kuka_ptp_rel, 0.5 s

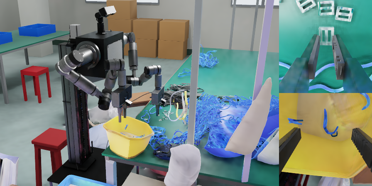R joints 126 -124 -78 -125 -65 141 -45, 241 -265 162, 0 0 -100, -6 -100 0, 55. L joints -102 -112 139 -98 6 123 -50, 330 125 38, 0 1 -100, 2 -100 -1, 14. Camera 847 -1682 869, -32 88 -34, 94 34 0

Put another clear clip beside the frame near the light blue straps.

L: PTP_REL {A1 0.15, A2 0.22, A3 2.43, A4 -2.00, A5 -0.80, A6 2.10, A7 2.17}
L: GRIP(0.0)
